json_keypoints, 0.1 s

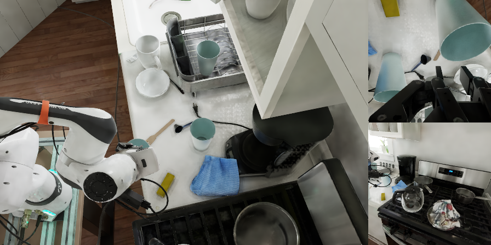R 370 53 184, 19 55 -81, -85 51 15, 30. Camera 473 -337 1136, 3 45 -89, 100 -6 0
{"arm": {"points": [347.6, -13.3, 281.5, 391.6, 40.4, 180.5, 349.2, 66.1, 188.1]}}

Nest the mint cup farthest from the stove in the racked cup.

{"arm": {"points": [347.2, -13.9, 269.7, 395.3, 41.9, 171.7, 352.8, 67.4, 178.1]}}
